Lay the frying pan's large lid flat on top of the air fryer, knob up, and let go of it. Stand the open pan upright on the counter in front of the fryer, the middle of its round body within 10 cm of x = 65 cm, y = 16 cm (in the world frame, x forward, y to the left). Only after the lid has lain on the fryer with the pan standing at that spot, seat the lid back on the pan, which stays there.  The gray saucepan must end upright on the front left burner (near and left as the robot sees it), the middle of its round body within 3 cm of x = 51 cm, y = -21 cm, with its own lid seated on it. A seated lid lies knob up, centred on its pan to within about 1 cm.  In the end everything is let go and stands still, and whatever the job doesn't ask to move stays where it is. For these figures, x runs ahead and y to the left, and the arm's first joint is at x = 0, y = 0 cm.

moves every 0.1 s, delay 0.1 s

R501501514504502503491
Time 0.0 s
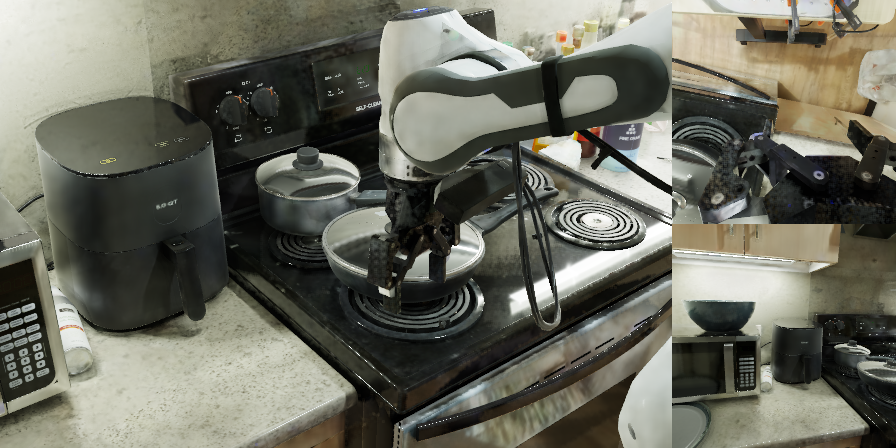C530 R522648462503600492433496426088e609556390

R503501529508504505491
R505502542511506508493
R509503549513507508500
R510503551514508508500
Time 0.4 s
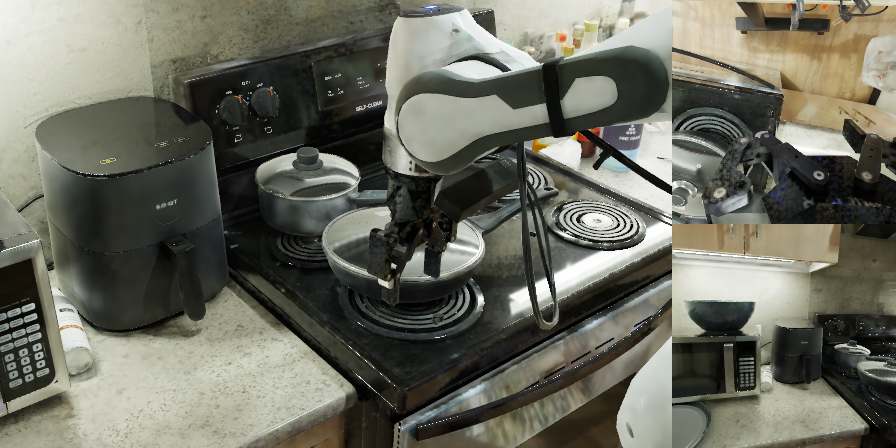C530 R521648469498600498431497428079e608556390

R510502551515507508500
R510502550515507509500
R510502549515507509500
R510502549515507508500
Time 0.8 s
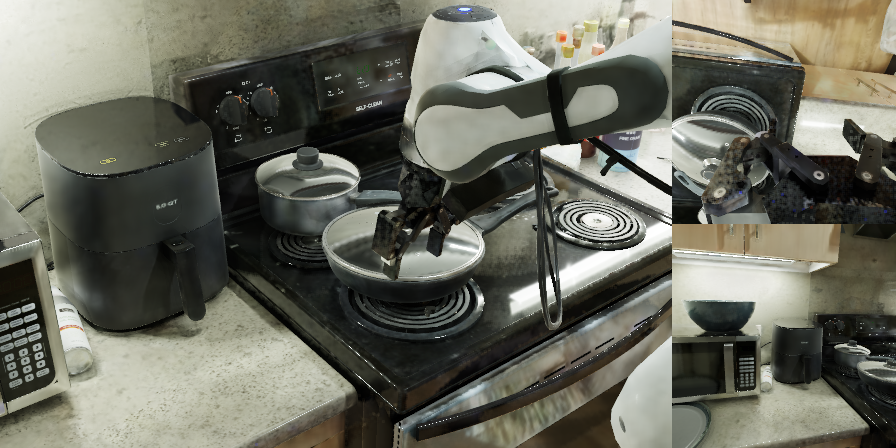C530 R522648485488598513425499434079e607556389

R510502549515507508500
R510502550515508508500
R509503550515508508500
R509504551514508508500
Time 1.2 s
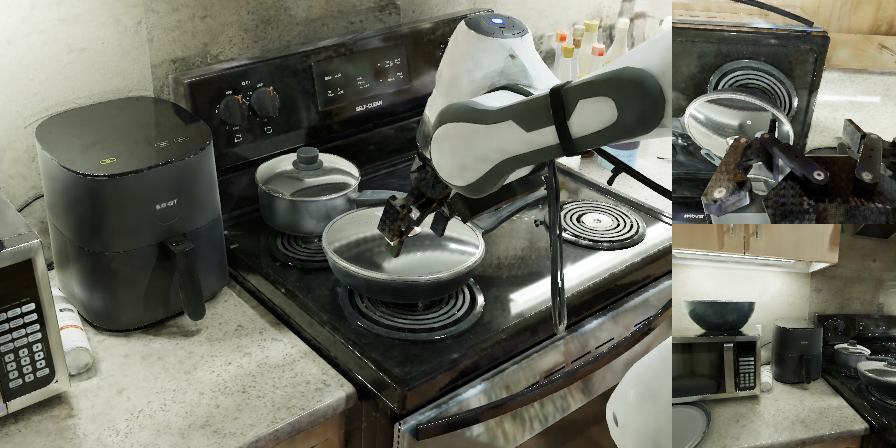C530 R524648499480594528420501439079e605555390

R509504550514508508500
R509504551514508508500
R509504551514508507500
R508504550514508507500
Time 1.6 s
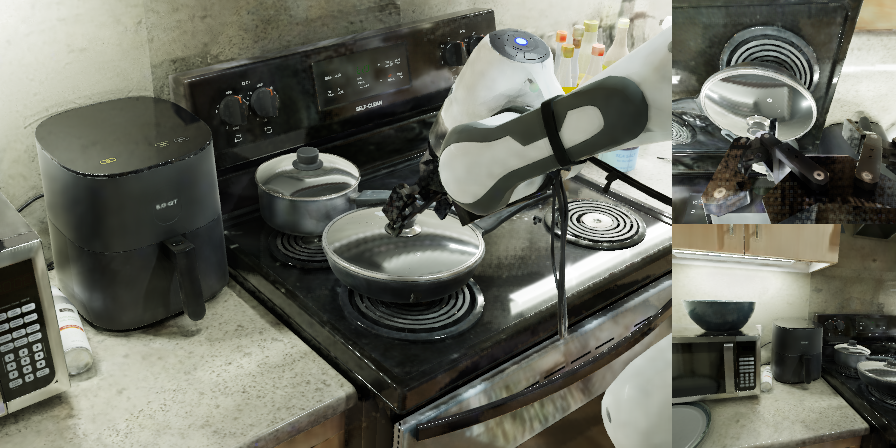C530 R526649514474587542416502446079e600553394

R507504550514508508500
R507504548513507508500
R506504542511507507500
R506503536509506505500
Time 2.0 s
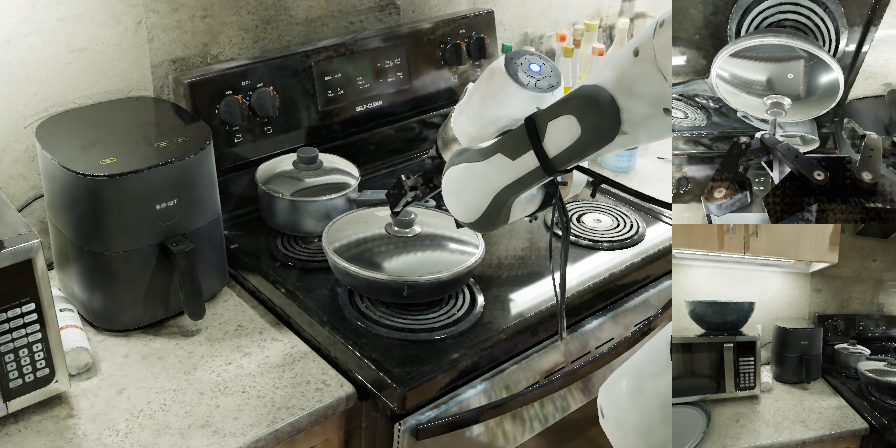C530 R528649527471578555412501452079e594552402

R504501526506504503500
R501499523506503503500
R500497521505502503500
R500497520505502503500
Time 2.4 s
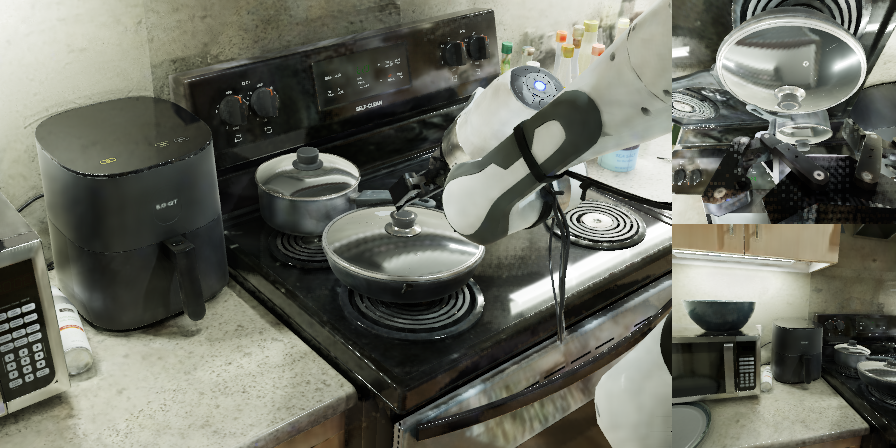C530 R529650533470574560410500455079e590551408

R501498518505502502500
R502499517505502502500
R502499516504502502500
R501499515504502502500
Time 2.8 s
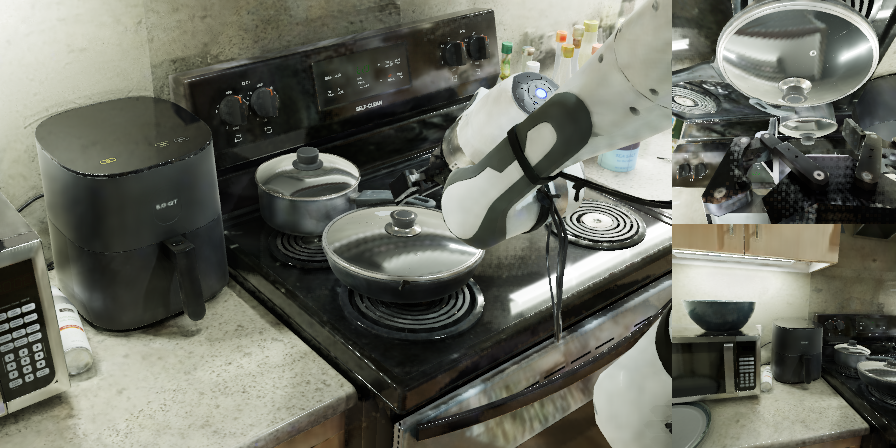C530 R530650537470571563410500457079e588551411

R500498515504502502500
R500498512503502501500
R500498509
R499498507
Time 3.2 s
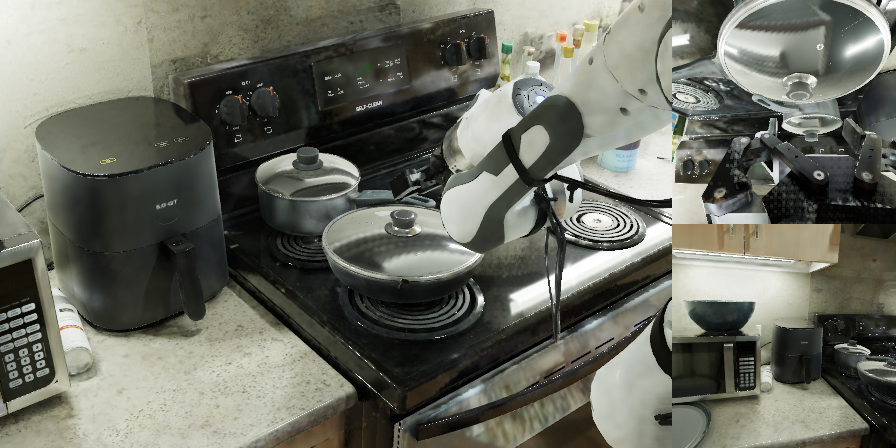C530 R530650539470570565409500458079e587551413

R500497505
R500497505
R500497504
R500498504
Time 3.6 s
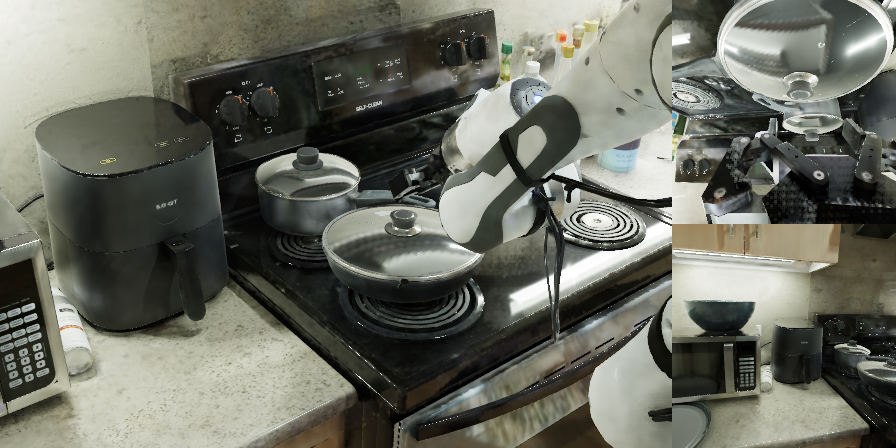C530 R530650540470569566409501458079e586551414

R500499503
hold
hold
hold
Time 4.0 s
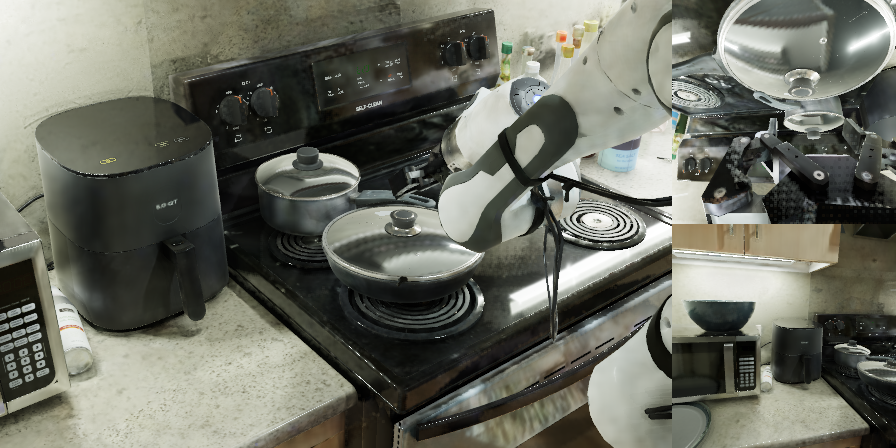C530 R530650541470569566409500459079e585551414

hold
hold
R498512504500500500489
R497524508500500500489
R495535514500499500492
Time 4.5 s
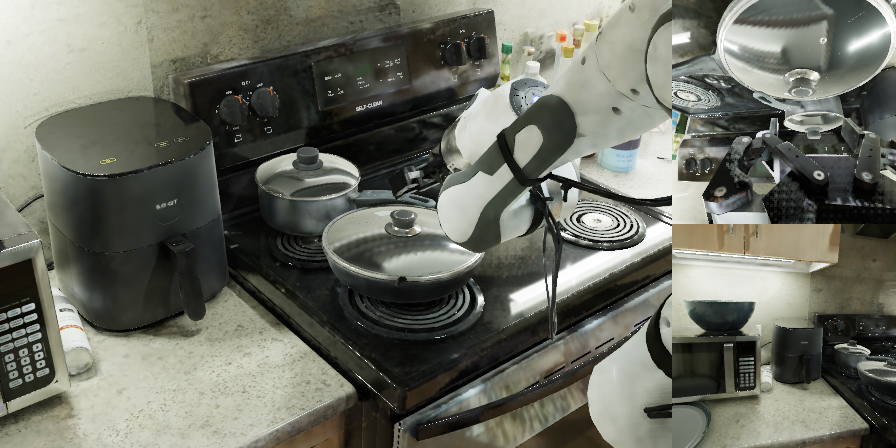C530 R529651541470568567408499460068e584552417

R494539517
R495531516
R495526518
R494519517
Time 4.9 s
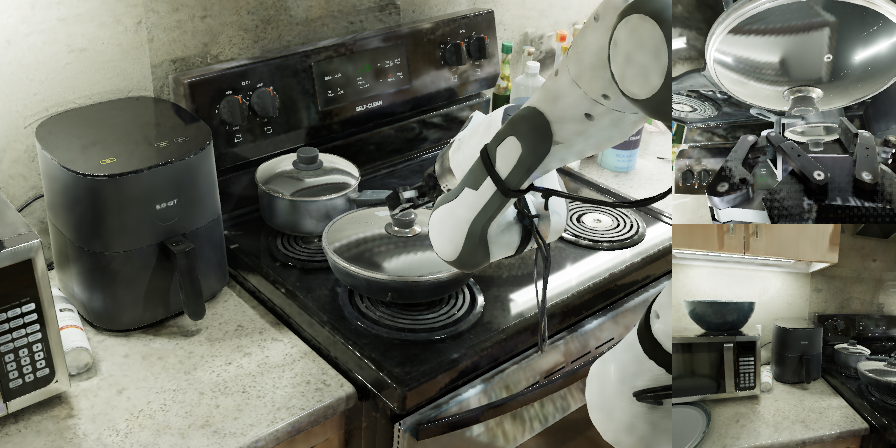C530 R528661545470569566408498460069e580554426

R494516516
R495514514
R496510511
R496508509
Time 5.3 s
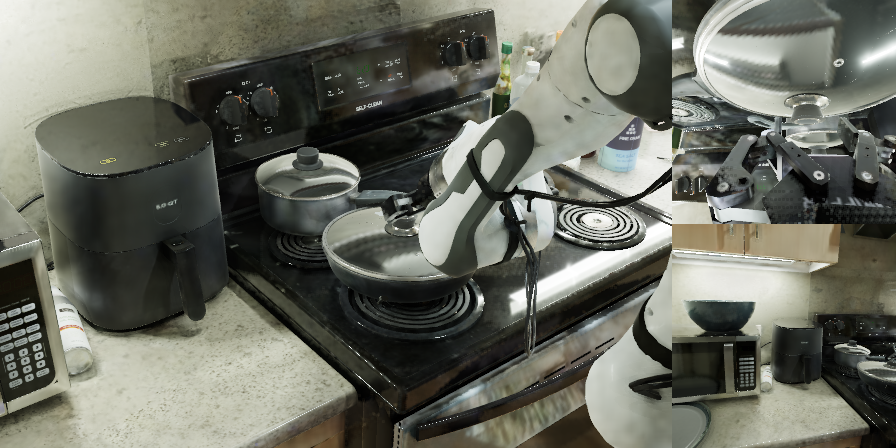C530 R527666548470569566408498460069e578556433

R496507508
R496506507
R496507507
R496507507
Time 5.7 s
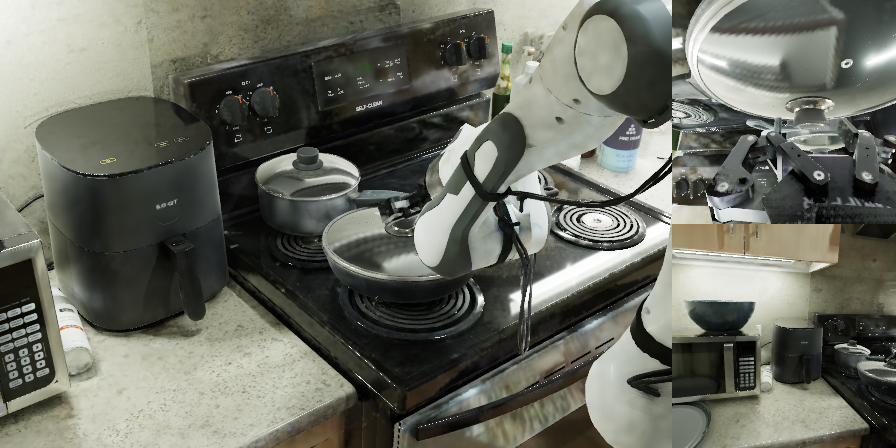C530 R526668551470569566408498460069e577557437

R496506506
R497504504
R497502502
R498500500
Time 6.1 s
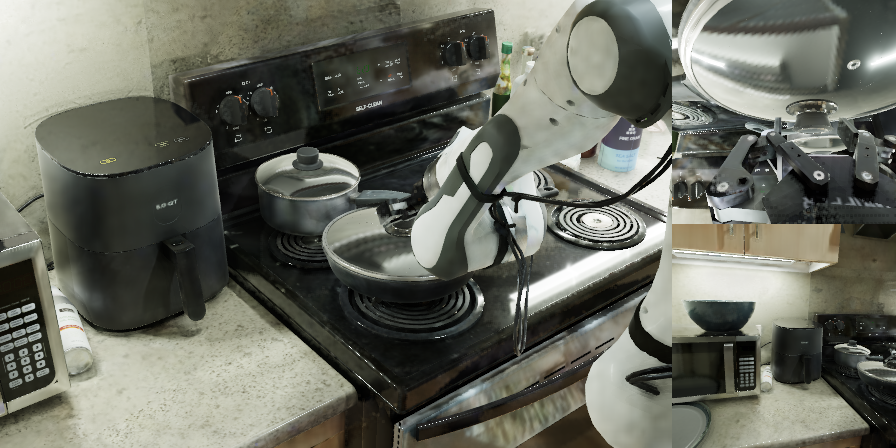C530 R525669552470569566408498460069e576558439

hold
R498499499
R498499499
hold
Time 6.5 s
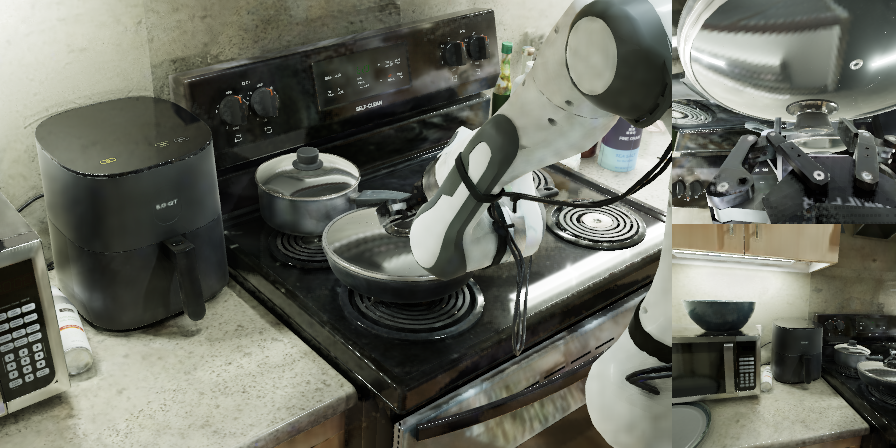C530 R525669552470569566409499459069e576558439

hold
hold
R502500500
R502500500
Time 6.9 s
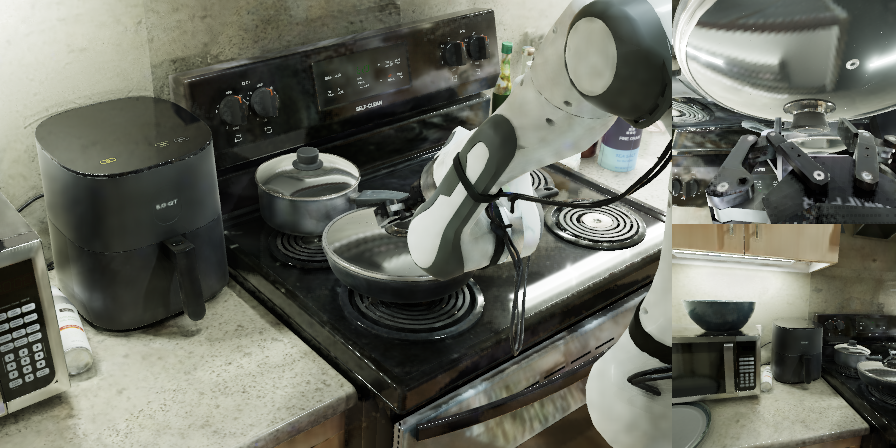C530 R525669552470568566409500458069e576558439

hold
hold
hold
hold
R500500500500500500460
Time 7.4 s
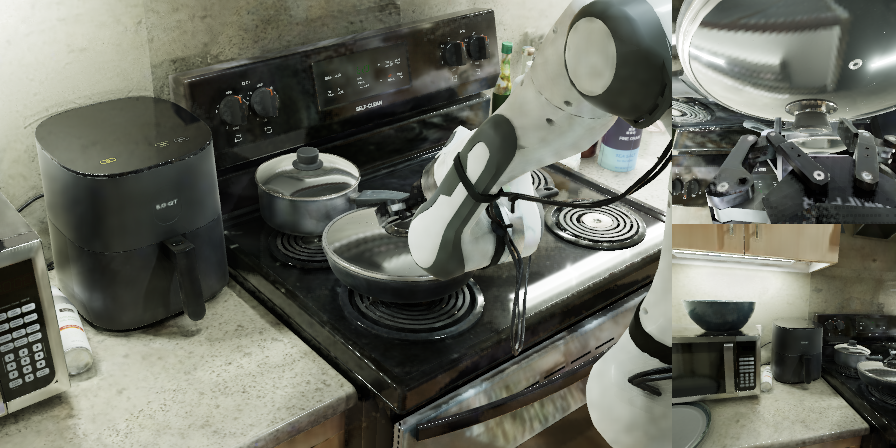C530 R525669552470568566409500458069e576558439

R500500500500500500460
R500500500500500500460
R500500500500500500460
R501500500500500500460
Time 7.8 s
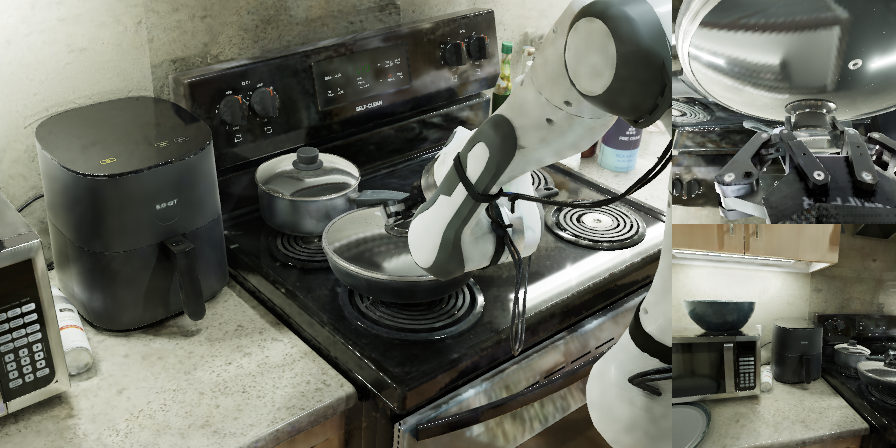C530 R525669552470568566409500458047e576558439

R501500500500500500460
R501500500500500500460
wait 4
R501494499495504501490
R501489499491507501490
R497485490490506502490
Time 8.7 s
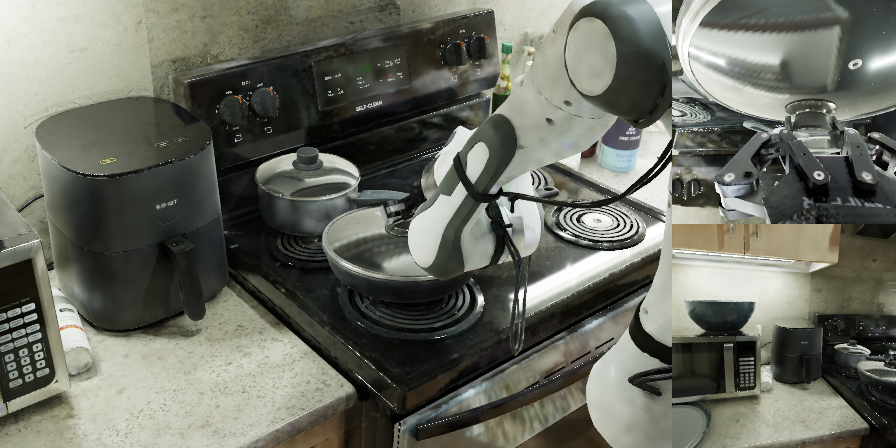C530 R525669552471570566408499461047e576557438

R492481480490504501490
R486479468493499501490
R480478458496497502490
R479475454499494502490
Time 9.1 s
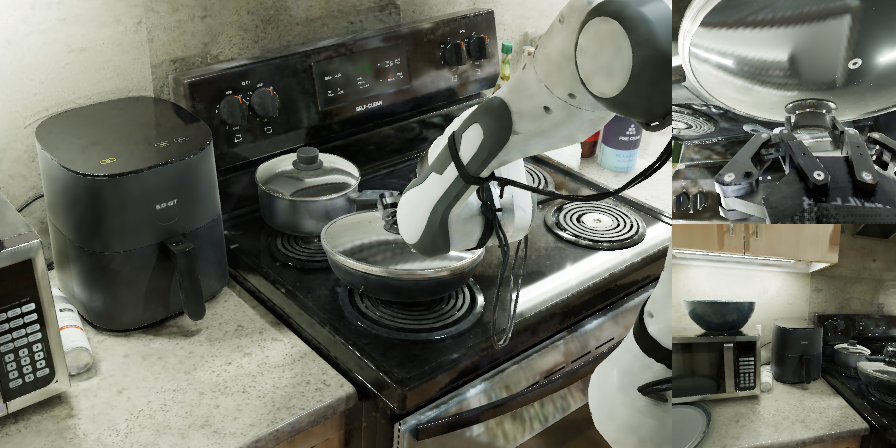C530 R523667548472575560408496462047e577555432

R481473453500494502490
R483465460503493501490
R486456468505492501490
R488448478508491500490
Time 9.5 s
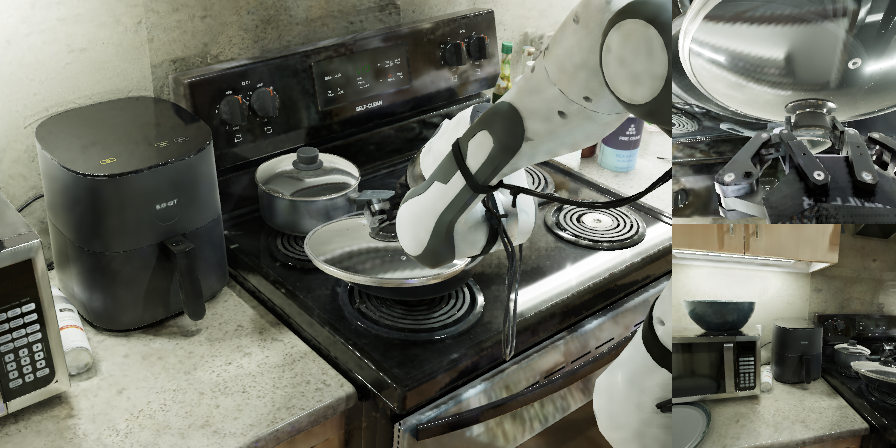C530 R517662537467573559411496456047e580553423

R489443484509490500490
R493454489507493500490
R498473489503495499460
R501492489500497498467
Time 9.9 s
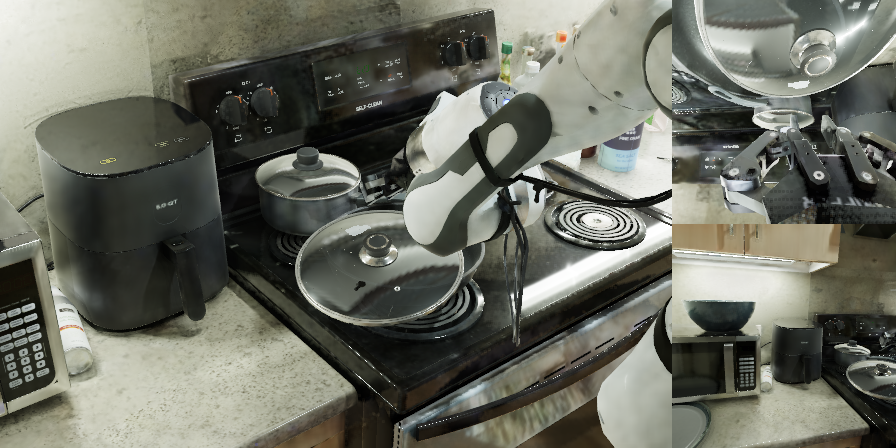C530 R513647535462567563414499449025e584551416

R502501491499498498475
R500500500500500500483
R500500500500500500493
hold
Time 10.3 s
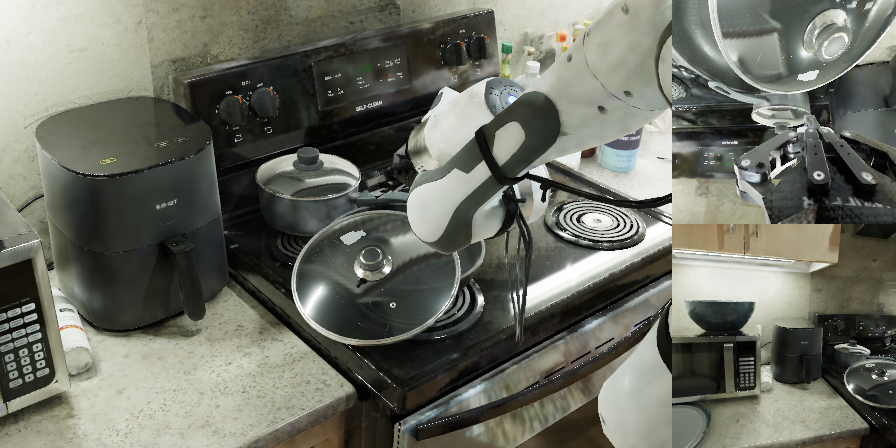C530 R514647534462567563414499449000e585551414

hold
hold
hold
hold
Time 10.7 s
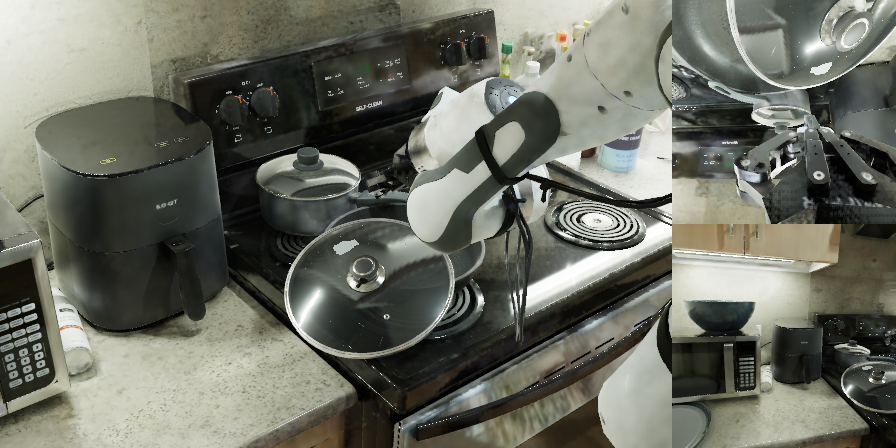C530 R514647534462567563414499449000e585551414

hold
hold
hold
hold
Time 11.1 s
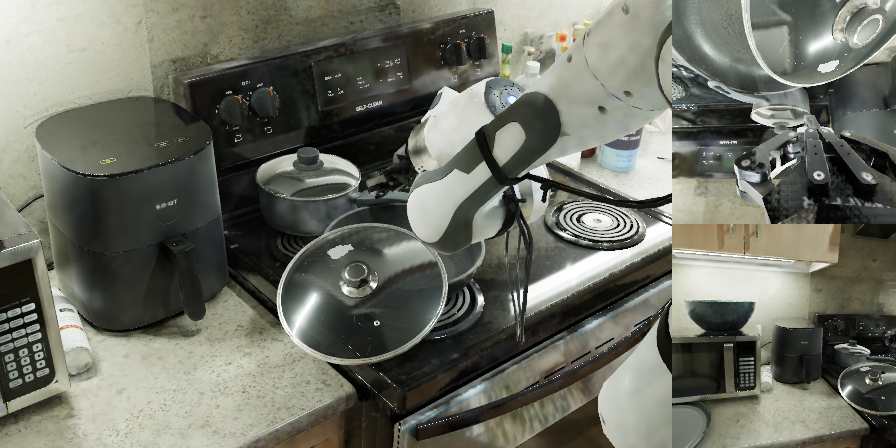C530 R513647534461567563414499449000e585551414

hold
hold
hold
hold
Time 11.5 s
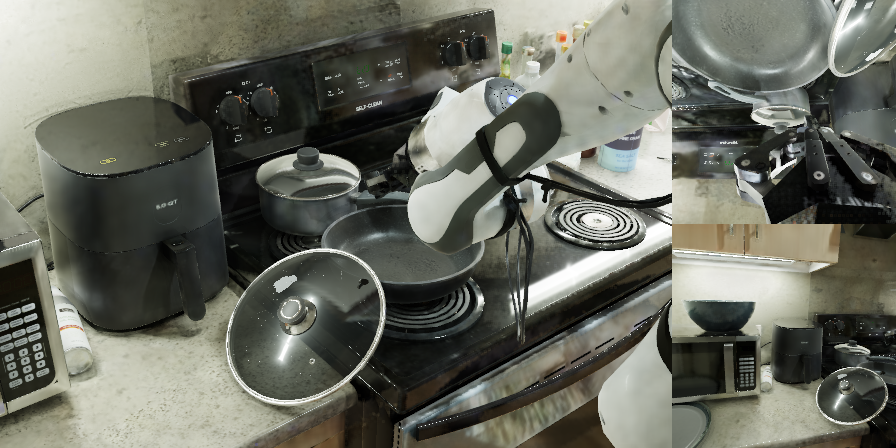C530 R513647534461567563414499449000e585551414

hold
hold
hold
hold
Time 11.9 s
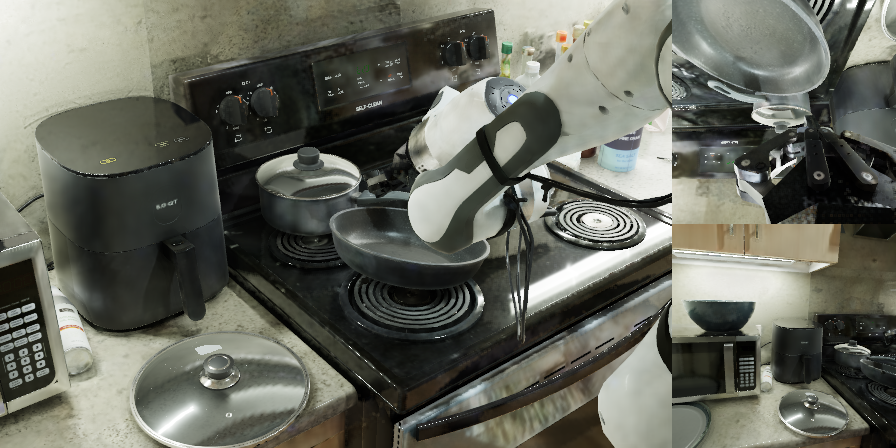C530 R514647535462567563414499449000e585551414

hold
hold
hold
hold
hold
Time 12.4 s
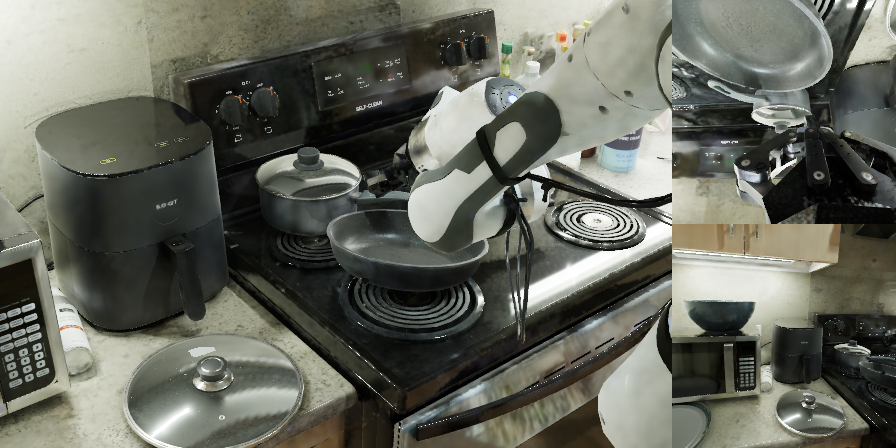C530 R514647535462567563414499449000e585551414

hold
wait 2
R489503490500497500540
R478505481499494499540
R469508472499492499540
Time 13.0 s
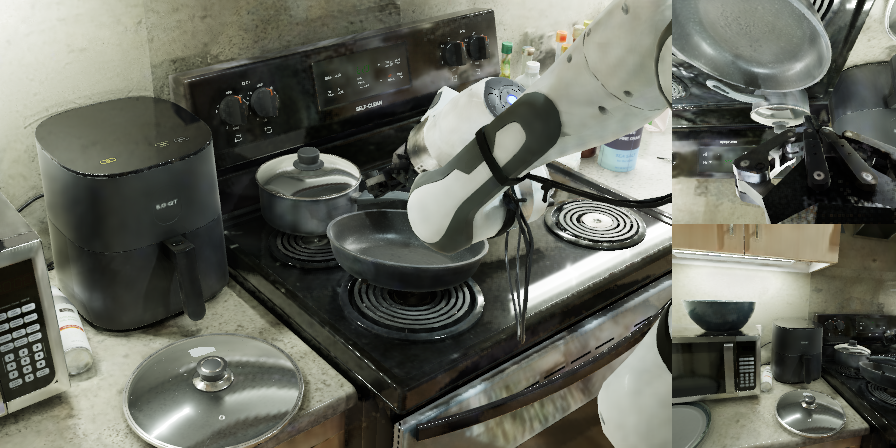C530 R512647533461567563415499447013e585551414

R463510466498490499540
R463512463498490498540
R463513463497490498540
R465515464497490498537
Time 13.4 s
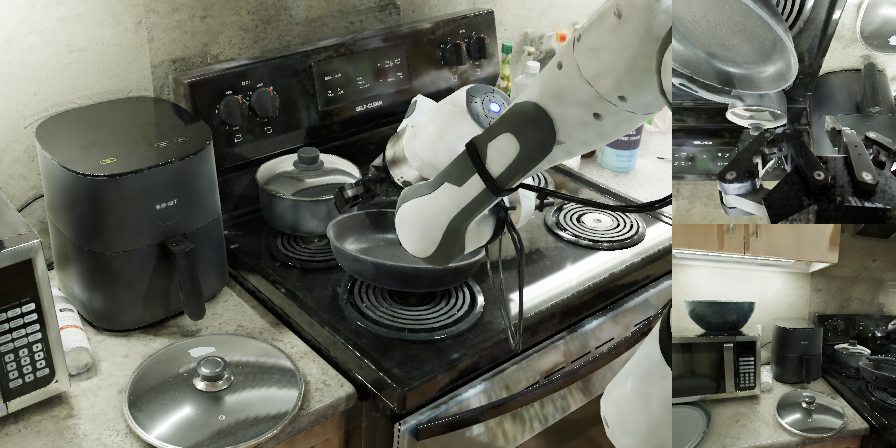C530 R500649524456568558421500439052e584551413

R465516464497490498527
R466519465497490498517
R467522466497490498508
R467525468497490498500
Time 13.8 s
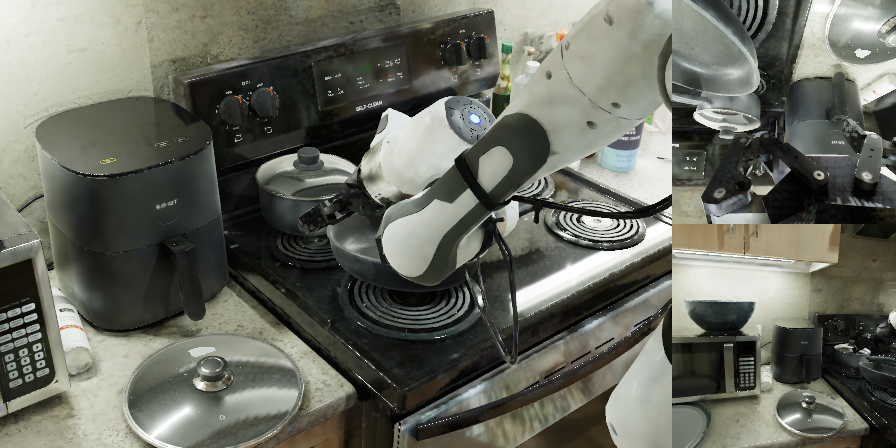C530 R490652514451570552427500431079e583551414

R467526469498491498500
R467528471498491498500
R466528472499491498500
R466530473499491499500
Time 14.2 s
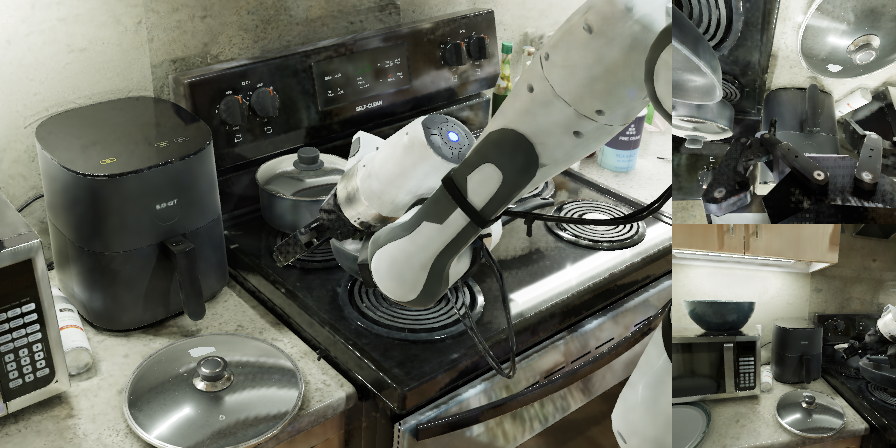C530 R481658504448572546434500425079e579552416

R465531475499491499500
R465533476499492499500
R466535477499492499500
R474527486500494499500
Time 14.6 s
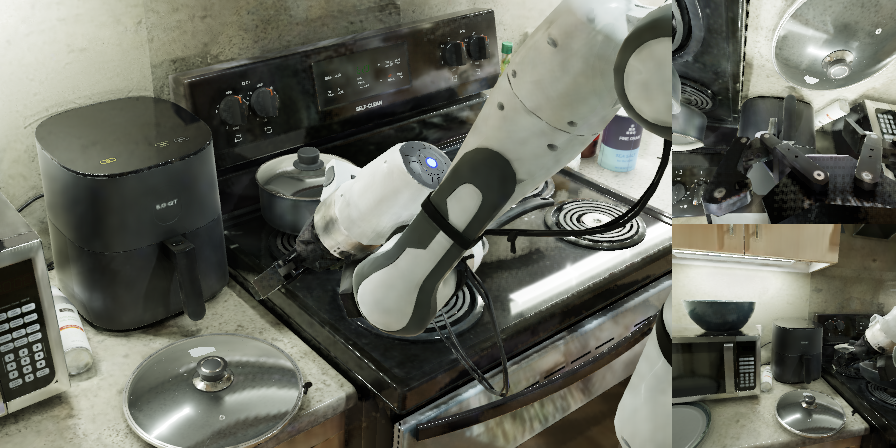C530 R472666496445573540441499420079e573553420

R477526488500494499500
R479524491501495499500
R480523490501495499500
R484519492501496499500
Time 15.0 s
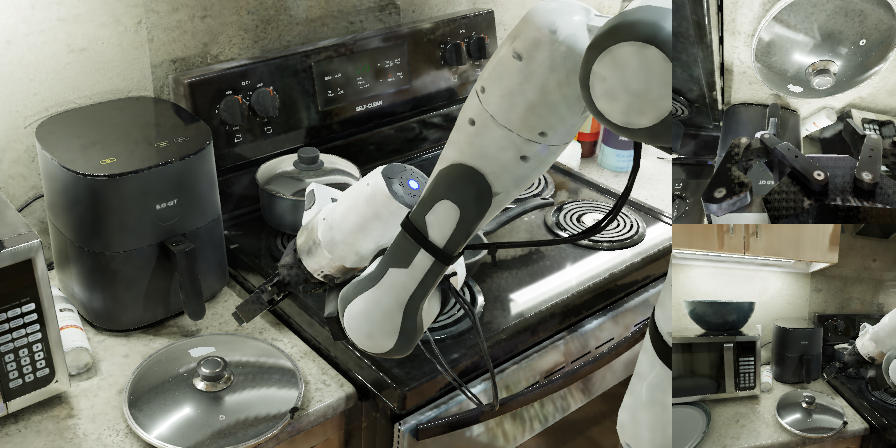C530 R467672492444574537445499417079e567555424

R485518493501496499500
R487516495501497499500
R488514495501497499500
R489513496501497500500
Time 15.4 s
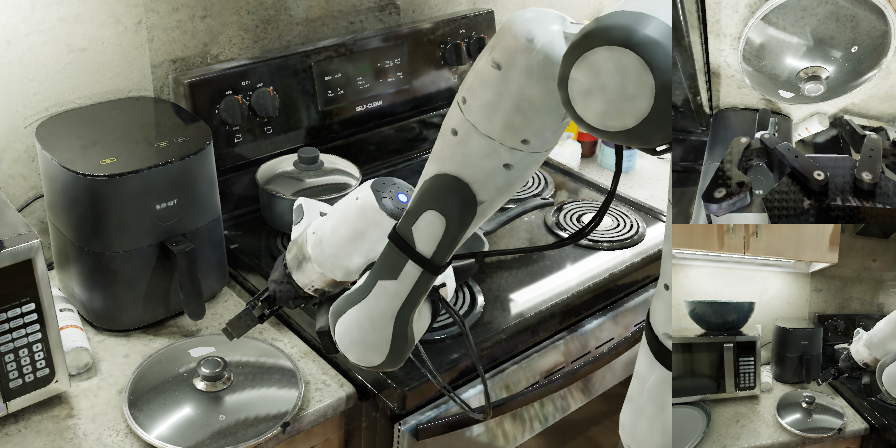C530 R464676489443575534447498415079e564557426

R490512496502497500500
R490512496502497500500
R491513496502497499500
R491512496501498499500
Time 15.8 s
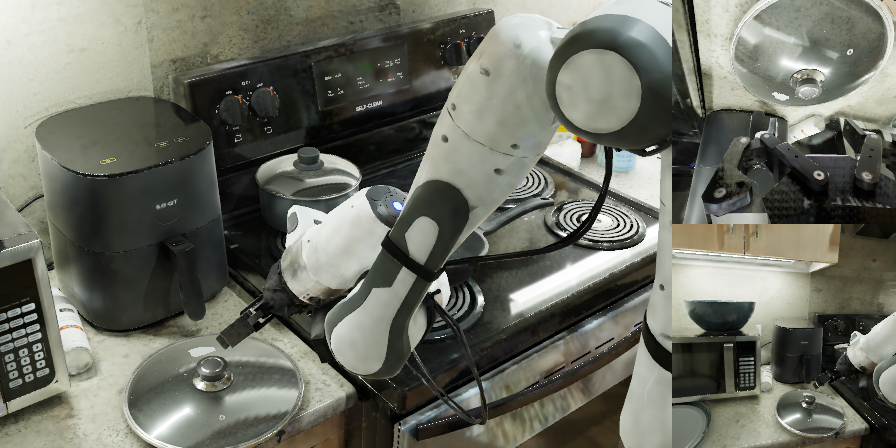C530 R462678488442575533449498414079e562558428

R492510498
R494508499
R495506500
R496505501
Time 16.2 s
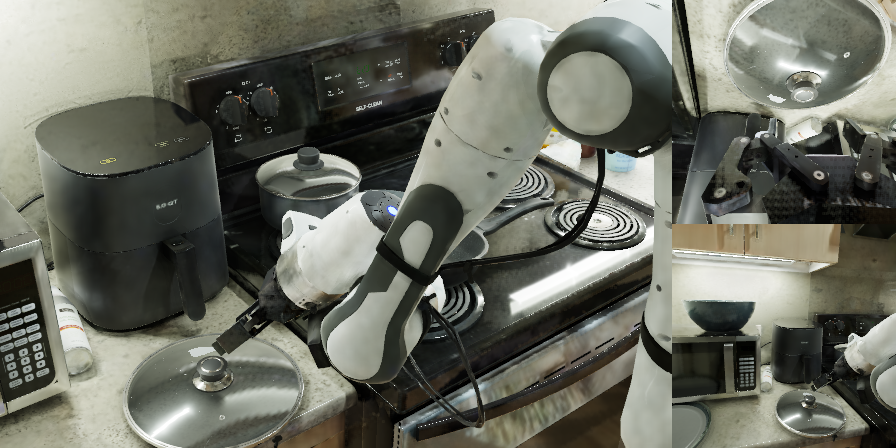C530 R461679487442575532449498414079e560559428

R497505501
R497505501
R498505500
R498504501
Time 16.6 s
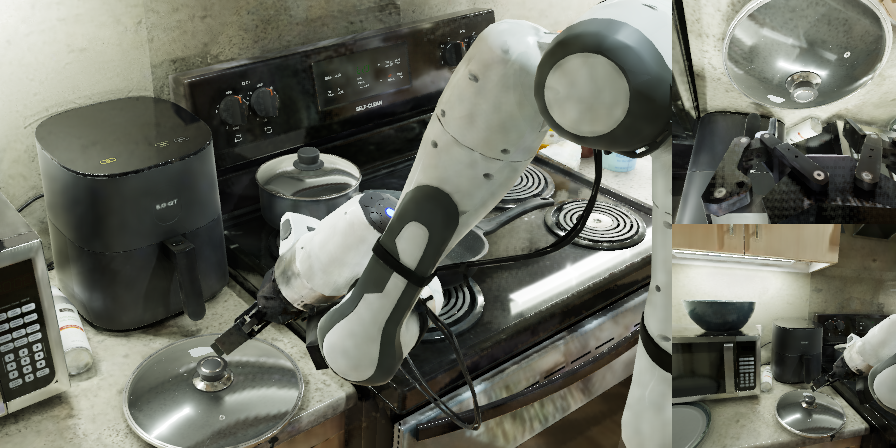C530 R460680487442575533449499414079e559559429

R500502502
R501500503
R501499502
R501498501
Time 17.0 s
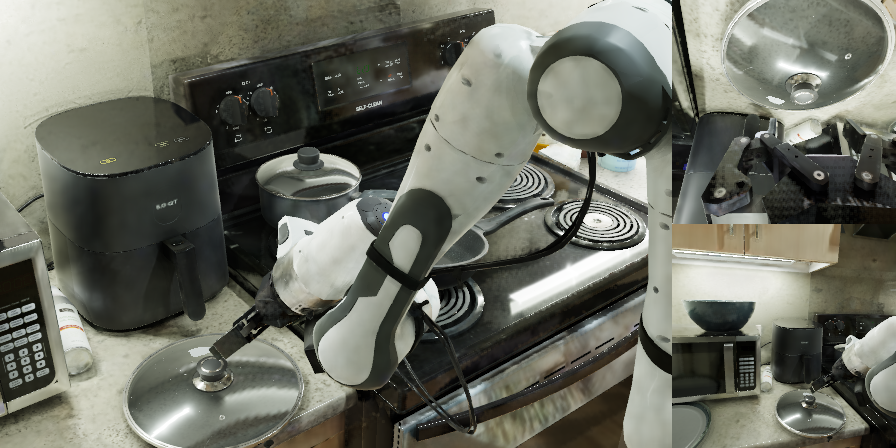C530 R460681487442575533450500414079e558560429

hold
hold
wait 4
R497510500500499500489
R492521502500499500489
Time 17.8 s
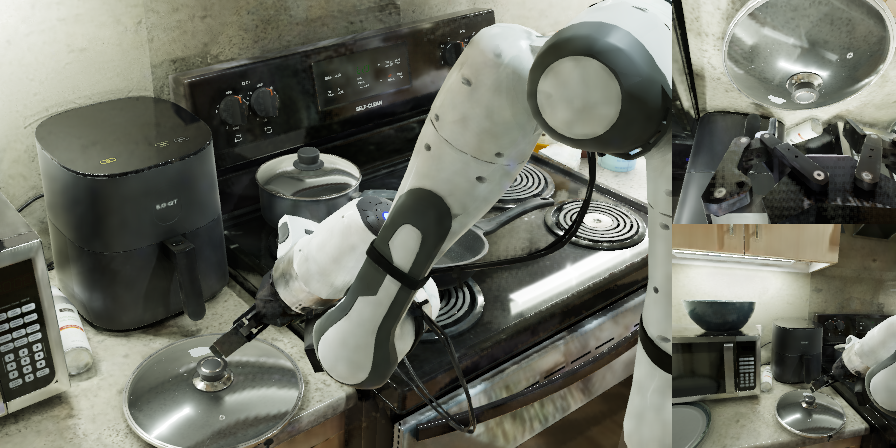C530 R460681487442575533450500414077e557560430

R487531504500499500491
R483537506
R484532507
R483528509
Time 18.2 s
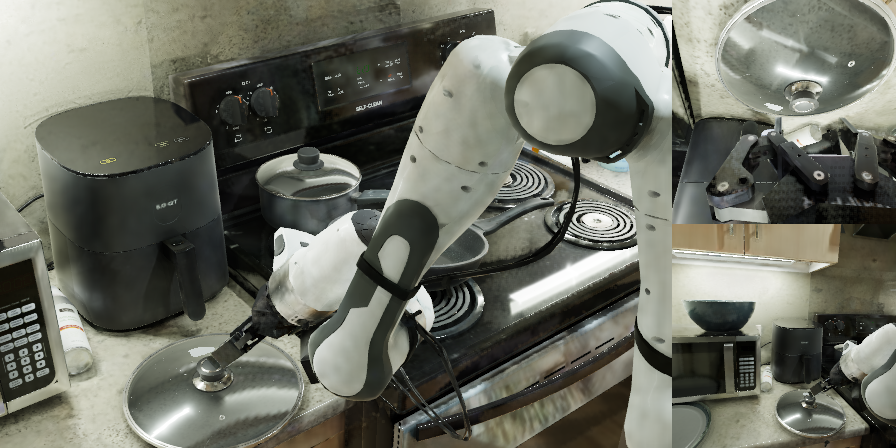C530 R458687487442575532450499413068e553563432

R484523510
R485520510
R487518509
R490514507
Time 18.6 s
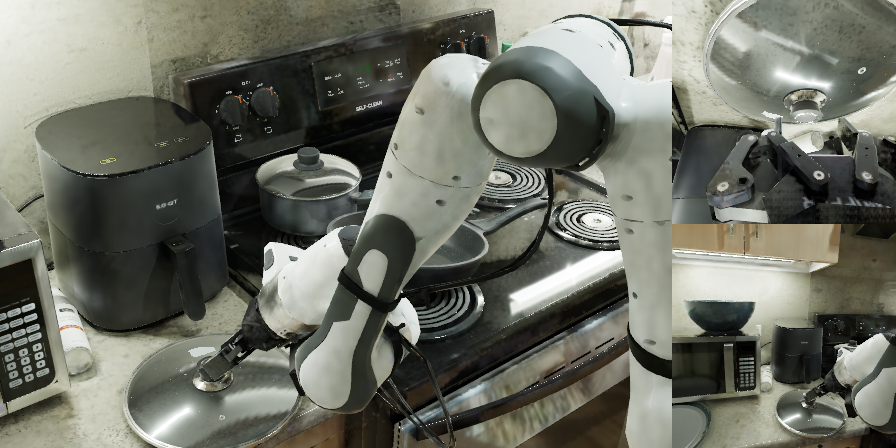C530 R454693489442575532450499413068e548567436

R491512506
R492511505
R492511505
R492512505
